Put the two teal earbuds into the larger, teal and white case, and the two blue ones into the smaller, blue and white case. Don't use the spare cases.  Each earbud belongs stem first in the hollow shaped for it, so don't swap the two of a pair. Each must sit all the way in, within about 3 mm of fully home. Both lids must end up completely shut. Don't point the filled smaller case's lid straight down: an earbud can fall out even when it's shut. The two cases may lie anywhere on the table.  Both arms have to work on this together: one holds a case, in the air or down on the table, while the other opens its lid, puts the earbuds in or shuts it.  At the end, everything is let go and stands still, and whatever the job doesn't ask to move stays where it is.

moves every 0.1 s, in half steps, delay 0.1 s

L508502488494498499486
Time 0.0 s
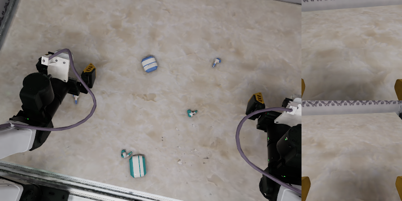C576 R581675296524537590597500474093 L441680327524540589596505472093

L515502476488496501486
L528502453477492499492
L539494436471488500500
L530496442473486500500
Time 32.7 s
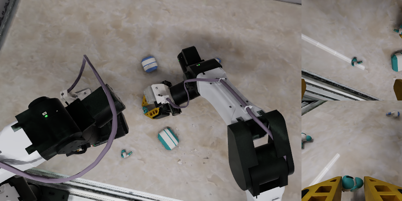C576 R491691292416545470467501594022 L465664271509599508593489534091

R500506502498502511500
R500506502498502511500
R500502502500502510500
R500500502500502510500
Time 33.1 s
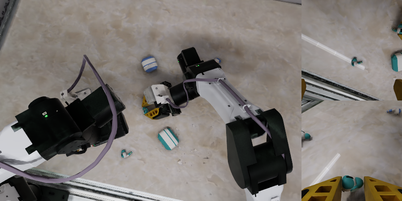C576 R491693292416545470467502595022 L465664271509599508593489534091

R500500502500502510500
R500500502500502510525
R500500502498502511525
R502502500498502509515
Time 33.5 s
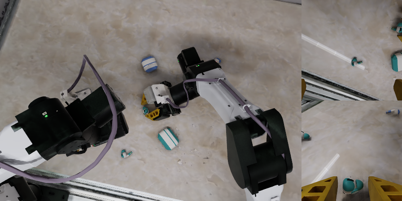C576 R491692292415544471468501595039 L465664271509599508593489534091

R502502500499502506500
hold
hold
R498496500
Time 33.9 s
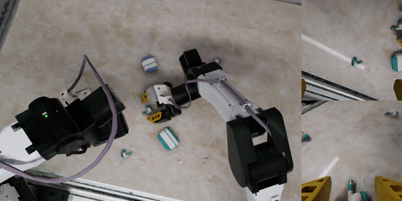C576 R491693292413541471469500595046 L465664271509599508593489534091

hold
hold
hold
hold
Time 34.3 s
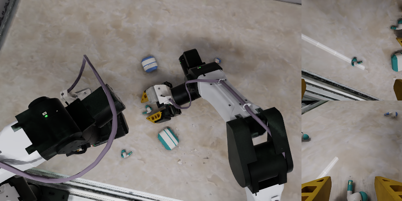C576 R491693292413540471469500595046 L465664271509599508593489534091

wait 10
R500490500
R500484500
R500470500
R500454500
R500440500
R500428500500502498500
R502436500495510497533
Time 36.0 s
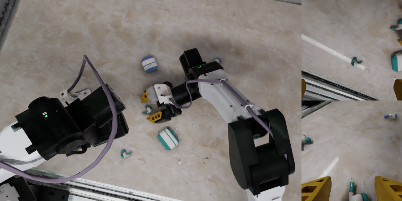C576 R491690292413540471469501595046 L465664271509599508593489534091

R502446498490518494533
R505464493484530491517
R506480499481536488500
R504490507483542487500
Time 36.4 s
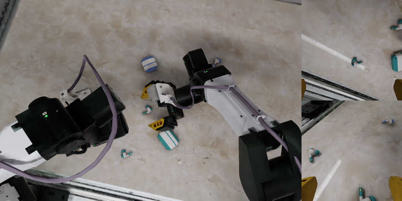C576 R492684288412540476478510597078 L465664271509599508593489534091

R502490518484546485500
R503490522486548485500
R502488526486550485500
R499486525489550486500
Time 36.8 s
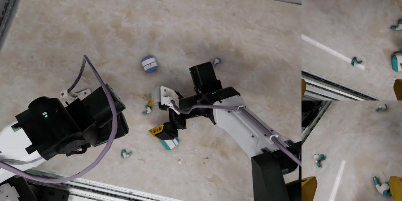C576 R494685285412545488500527596078 L465664271509599508593489534091

R499488523487552487500
R499486525488552484500
R500486527488552484500
R502484528488554484500
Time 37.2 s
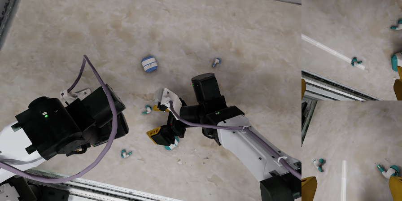C576 R495685282414552500524538589078 L465664271509599508593489534091

R506486525488554484500
R507488523488554484500
R509488523488554484500
R509488523488556484500
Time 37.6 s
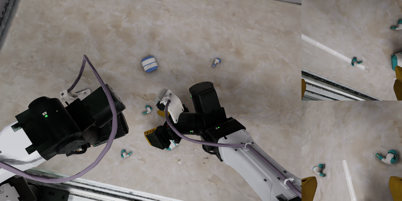C576 R496685281421560512546546576078 L465664271509599508593489534091

R512488524488556484500
R513488524488556484500
R515490521488556484500
R518492516486556483500
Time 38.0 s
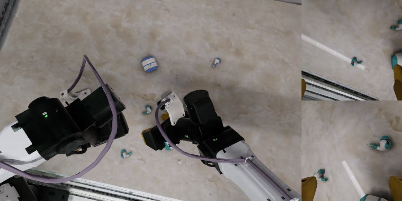C576 R497685280430568521565550557078 L465664271509599508593489534091

R521496510484556481500
R523498509482558482500
R525498509481558480500
R525496511483558479500
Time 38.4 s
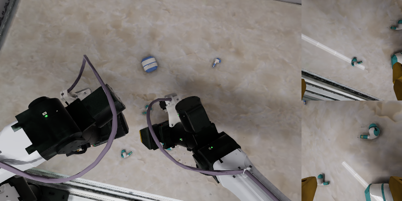C576 R498686278441576527580550533078 L465664271509599508593489534091

R523490513484556481500
R521480520488556482500
R519476520488556482500
R520478518487556480500
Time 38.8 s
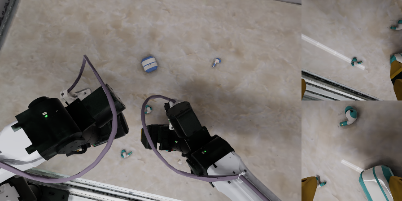C576 R501689275455585526589545506078 L465664271509599508593489534091

R520480516487556480500
R522484516487556480500
R523492511485556479500
R525498509483556477500
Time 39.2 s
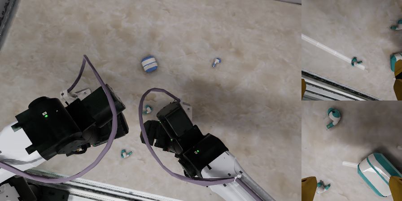C576 R502686274467591526590539480078 L465664271509599508593489534091

R526506506480554476500
R529510502478554474500
R529512500478554474500
R529510500478552474500
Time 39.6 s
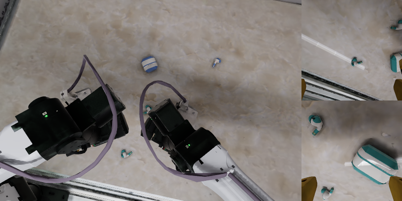C576 R503686273478596520584529454078 L465664271509599508593489534091

R530510497477552472500
R530508495479550472500
R530508495479548472500
R528508496484538473500
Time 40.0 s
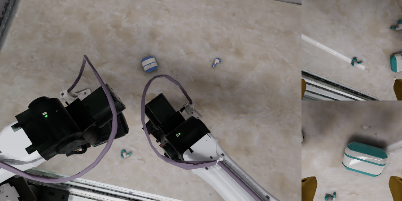C576 R505687271488599510572515432078 L465664271509599508593489534091

R526508498488530476500
R525506501493518479500
R521504503498510482500
R516504509502506483500
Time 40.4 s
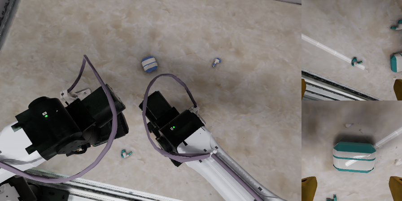C576 R506687269494600503562506422078 L465664271509599508593489534091

R515504513503504485500
R513504513505502485500
R513504513505500485500
R513504511503500487500
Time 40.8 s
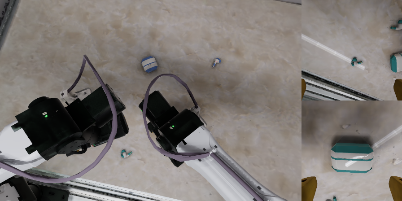C576 R507687270496600503561505421078 L465664271509599508593489534091

R510502508504500489500
R507500505503500493500
R504500501
hold
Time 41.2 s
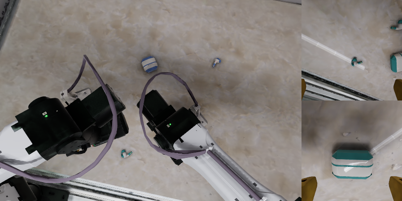C576 R508688271501600504561503421078 L465664271509599508593489534091

hold
hold
hold
R493506495500502498500
R486510493499504496500
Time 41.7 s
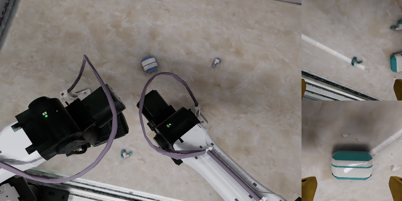C576 R508688271501600505561503421078 L465664271509599508593489534091

R484518491499506496500
R484522493499506496500
R491522498500506498500
R495522503
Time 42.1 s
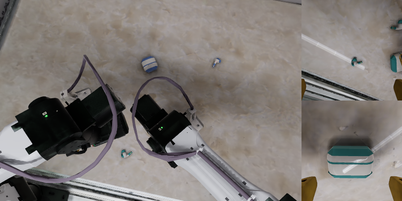C576 R506690269504600503560500420078 L465664271509599508593489534091

R495524507
R496526509
R495524507
R499526504
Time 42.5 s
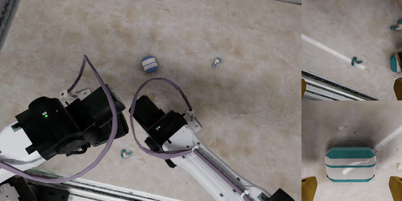C576 R505692269505600503559499419078 L465664271509599508593489534091

R500530502
R502530500
R502532500
R502530500
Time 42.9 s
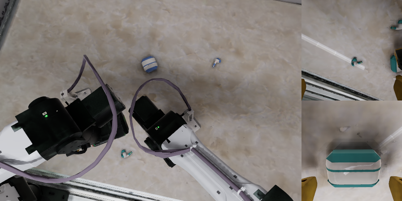C576 R505695269504600503559500419078 L465664271509599508593489534091

R502526500
R502522500
R502516500
R504516499
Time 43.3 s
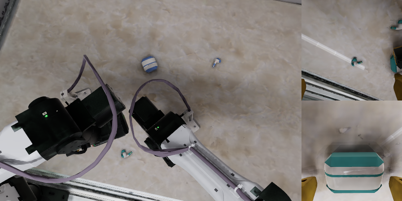C576 R505696270504600503559500419078 L465664271509599508593489534091

R504516499
R504512499
R500508502
hold
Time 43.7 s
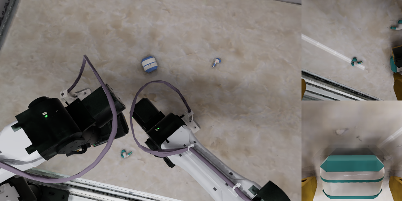C576 R505698269504600503559500419078 L465664271509599508593489534091

hold
hold
hold
hold
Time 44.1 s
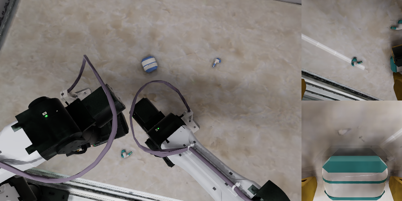C576 R505698270504600504559501419078 L465664271509599508593489534091

R502500498500500498491
R502500498500500498491
R502500498500500498482
R502500498500500500482
R502498498500500500482
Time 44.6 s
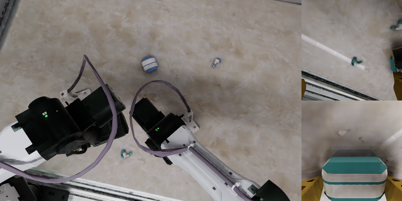C576 R505698270504600504559501419062 L465664271509599508593489534091

R502500498500500500482
R502500498500500500491
R502500498500500500491
R502490498500500500491
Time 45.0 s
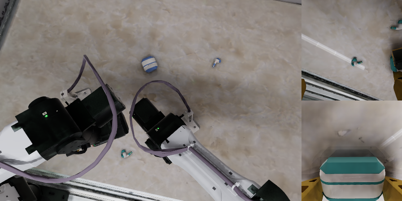C576 R505698270504600504559501419060 L465664271509599508593489534091

R500482498
R505468497504496501490
R511452493508490500490
R526440488518480500490
R534430486529470500490
R534428488537462500490 L525516501489506496495
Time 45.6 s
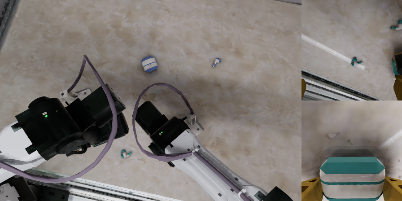C576 R509696267506600506561501421060 L465664271509599508593489534091

R527430500544458503490 L551530501478510495495
R509446512536466504490 L550528503480510494490
R504452520535470502490 L565528506479514488490
R502454520535470502490 L573524504476516485490
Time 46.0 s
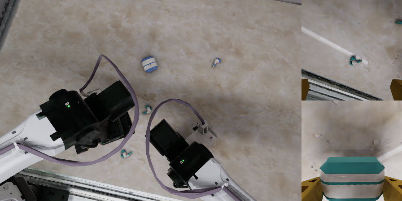C576 R516690262506598519572509432060 L469669270507600499594494532082

R507454513537470502490 L585530506472518484490
R507446513539470502490 L589538505470518484490
R504444518541470501490 L589540503467518483490
R502446520539470502490 L586536501467518483490
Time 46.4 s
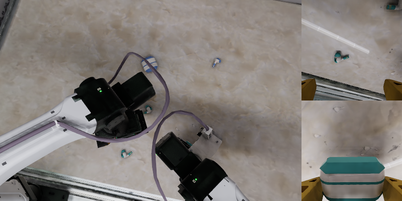C576 R520688260506595531581514442060 L480675271509598484596495527067

R504446518543466499490 L588538501467518481490
R506444517546464496490 L588538499465518481490
R498448519541470499490 L563524496474514485490
R495446522543472499490 L533508493481510490490
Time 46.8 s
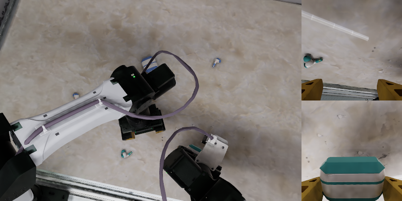C576 R524685258503590544589518457060 L493683272513594469598493521053

R491446525546470496490 L508494488488506492490
R490446521552466495490 L504492491491504496490
R488442521554464494490 L500494492493504497490
R479442527556464494490 L501494494493502497490
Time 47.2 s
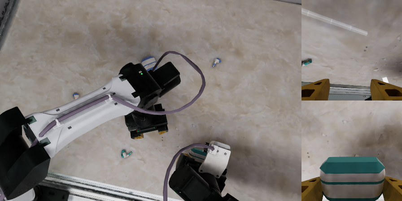C576 R526683256500582557595518474060 L496684272515592465598491519038

R472440531558466493490 L497496495494502499490
R462444533560466493490 L497498495494502501490
R454444535560468495490 L495500497496500501490
R443444537563470496490 L496504499498500502490
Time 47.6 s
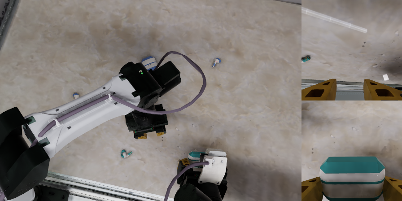C576 R526683255495571570599512495060 L496682271516591463598490517023

R431440542565472498490 L496504499498500502490
R418444545566476500490 L496506501498498502491
R410450547566480500490 L496504501500498502493
R402446548563486506490 L498502502
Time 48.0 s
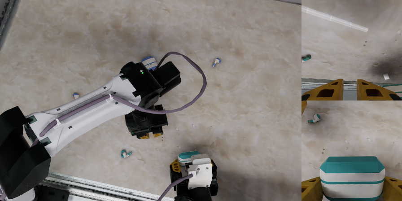C576 R520686257489556582599499514060 L496683271515591462598491517009

R400438549560490513490
R412428544554496521490
R421424540548498524490
R424422537543500527490
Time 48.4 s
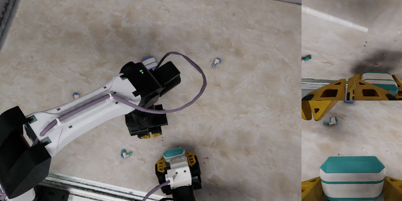C576 R511690260486542590597486521060 L496683271515591462598491517005

R428428535537502527490
R435434529532502524490
R444438525528502523490
R453444521523502520490
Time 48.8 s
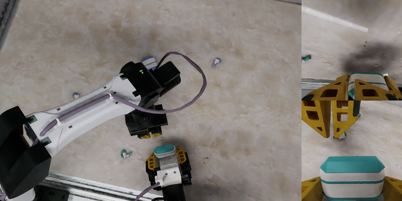C576 R505689263485532594597485521060 L496683271515591462598491517005

R455450520520502518490
R455454518518500518490
R455458518518500516490
R458458515518500516490
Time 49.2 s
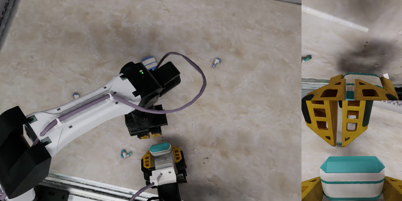C576 R502688265485527595597485519060 L496683271515591462598491518005

R462456515516500517490
R468454511514500517490
R470454511512500518490
R472456510512500518490
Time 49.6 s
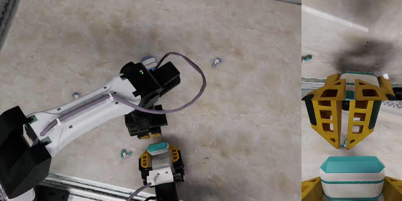C576 R501688265485525596597484519060 L496683271515591462598491518005

R470458511510500518490
R475462510510500516490
R485472505507500513490
R493482504504500509490
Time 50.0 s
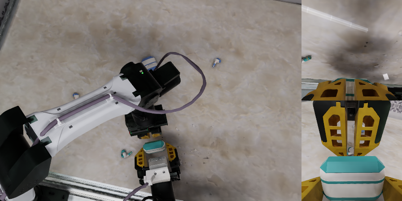C576 R497685266484521596598488518060 L496683271515591462598491518005

R496488501
R498494500
R498496500
R498496500
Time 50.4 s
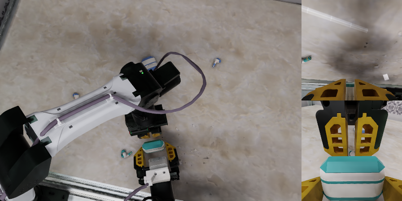C576 R497683266484520597598490518060 L496683271515591462598491518005

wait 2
L500498498
L499498496
L501496494498502498500
L504494489
L505492487495502497500
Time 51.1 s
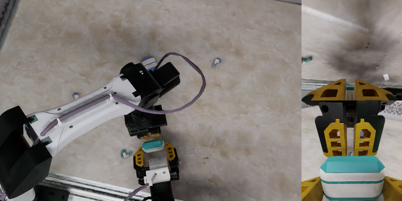C576 R497683267484519597598491518060 L496684271515591462598492518005

L506490482495502497500
L507490478493502495500
L508488474493502495500
L508486472491502496500
L512484471490502494500
L513480468490504492500
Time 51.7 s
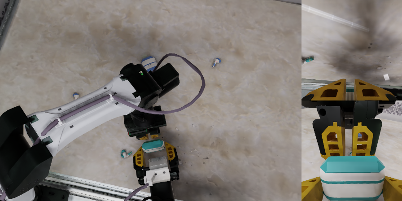C576 R497683267484519597598491518060 L495684270514591461598493518005

L513478468490504492500
L512474471492504493500
L510470473492504493500
L509466475492504493500
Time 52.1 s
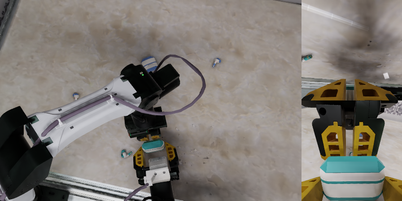C576 R497683267484519597598491518060 L495684269515591460598492518005

L507464478492502493500
L505460478493502495500
L505458478493504495500
L505456478493504495500
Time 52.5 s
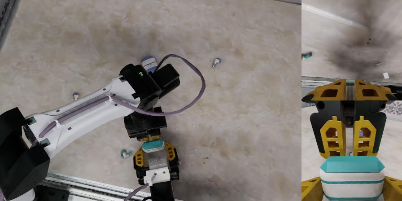C576 R497683267484519597598490518060 L495683269515591460598492518005

L508456482493504495500
L508456482492502493500
L508460482492502493500
L506464480492502493500
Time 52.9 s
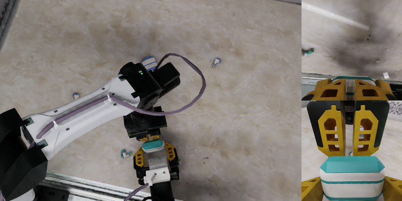C576 R497683267484519597598490518059 L495681269515591460598492518005

L506466482492504493500
L508468482492504493500
L508468482493502495500
L509468484494502493500
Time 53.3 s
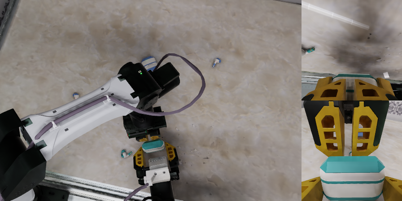C576 R497683267484519597598490518059 L495680269515590460598492518005

L507474486495502495500
L505482487495502497500
L505490487495502497500
L503496487
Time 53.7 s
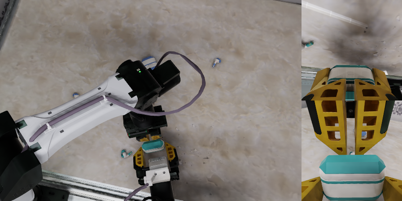C576 R497683266484519597598491518059 L496677269516590459598491518005

L503498487
L502500489
L502502489
L502504491
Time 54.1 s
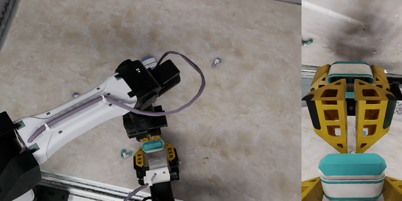C576 R497683266484520597598490518059 L496676268517589459598490519005

L500504492
L500504492
L500504492
L500504492
L501504494
L501504494
L501504494
L501504494
L501502496
L503502497
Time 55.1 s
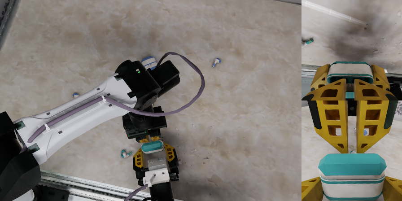C576 R496683266483520597598490519059 L496676268517589458598490518005

L503502497
L503502497
L503500497
L503502497
L503500497
L503500497
L503500497
L503498495
L503496493
L504494491
L504490489
L505490485
L504490483
L503492479
